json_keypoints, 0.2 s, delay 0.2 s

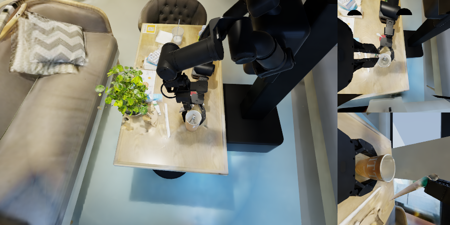R 307 344 54, 14 91 -38, 99 -16 0, 81. L 341 324 233, -24 -14 -96, 5 99 -16, 16. Camera 403 828 1114, 4 -46 -89, -100 -7 -1
{"right": {"points": [289.4, 234.7, 99.3, 256.9, 352.2, 53.6, 356.6, 336.5, 53.8]}, "left": {"points": [369.7, 341.2, 348.4, 341.5, 342.1, 230.4, 339.7, 306.7, 236.0]}}

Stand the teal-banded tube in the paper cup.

{"right": {"points": [289.2, 234.9, 99.5, 258.3, 352.1, 53.9, 354.8, 337.0, 54.1]}, "left": {"points": [344.8, 345.0, 344.9, 296.0, 348.4, 234.4, 301.2, 319.3, 235.2]}}
